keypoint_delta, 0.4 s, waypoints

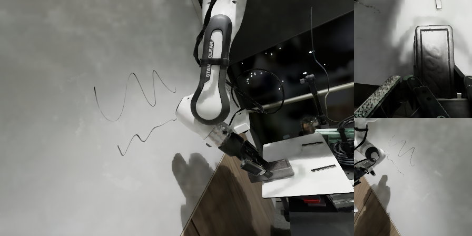R 144 365 503, 50 84 -19, -36 0 -93, 47. Camera 444, -9 18 98, 90 43 0

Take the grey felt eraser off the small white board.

R490412505459504550498518624
